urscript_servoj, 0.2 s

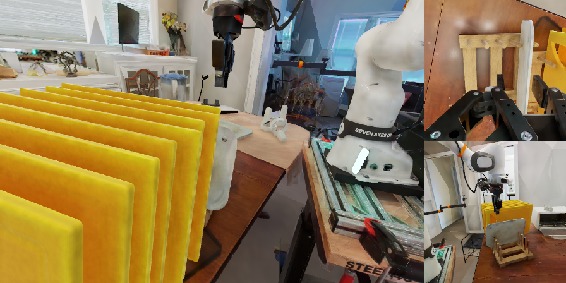R joints 8 -20 5 -148 14 129 4, 396 127 342, -3 16 -99, -1 99 16, 38. Camera 258 657 420, 25 -88 -41, -95 -30 7
servoj([0.1449, -0.3495, 0.0872, -2.5828, 0.2497, 2.2493, 0.0618])
rq_move(144)

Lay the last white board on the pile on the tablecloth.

servoj([0.1697, -0.3725, 0.0770, -2.6107, 0.3256, 2.2783, 0.0285])
